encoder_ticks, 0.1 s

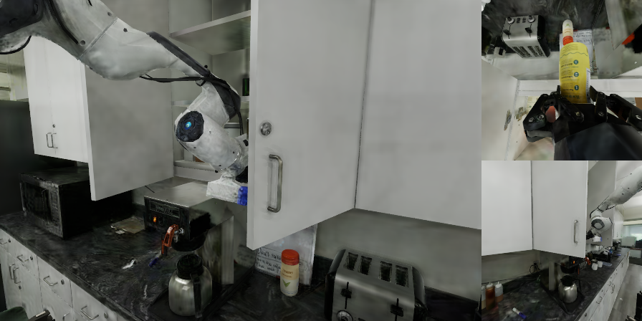R joints -26 15 15 -113 113 169 -125, 709 -173 509, 85 4 -53, -5 100 0, 70. Camera 111 -585 688, 76 64 -14, 64 -76 1
1749,2218,2220,765,3331,3970,620,70

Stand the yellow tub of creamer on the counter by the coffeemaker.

1748,2267,2191,772,3442,3908,484,30
